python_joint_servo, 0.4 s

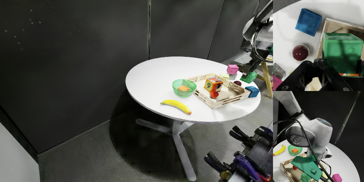R joints -12 24 -34 -123 26 143 -61, 406 -413 148, 7 0 -100, 5 100 0, 48. Camera 198 525 542, 69 -46 -56, -57 -82 -4
arm.servo_j([-0.216, 0.415, -0.591, -2.148, 0.459, 2.495, -1.058])
arm.gripper.move(0.048)

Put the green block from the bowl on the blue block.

arm.servo_j([-0.289, 0.504, -0.603, -2.065, 0.452, 2.443, -1.055])
arm.gripper.move(0.029)
